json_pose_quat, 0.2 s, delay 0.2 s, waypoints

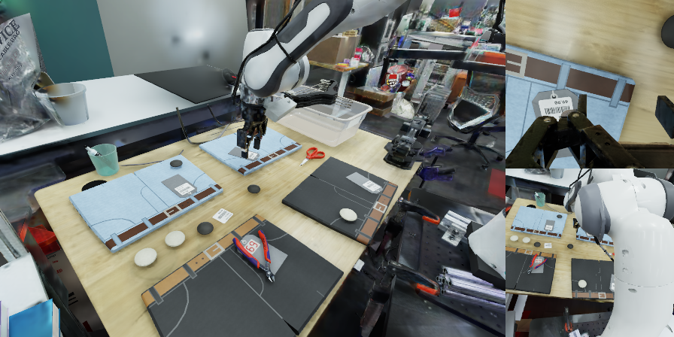R 665 22 82, 0 1 -100, -4 100 1, 68. Camera 308 608 481, 42 -71 -56, -83 -55 7
{"arm": {"position": [0.665, 0.022, 0.082], "rotation": [0.000, -0.018, 1.000, 0.006], "gripper": 0.068}}

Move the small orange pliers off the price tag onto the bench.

{"arm": {"position": [0.608, 0.076, 0.097], "rotation": [0.000, 0.077, 0.997, 0.001], "gripper": 0.067}}
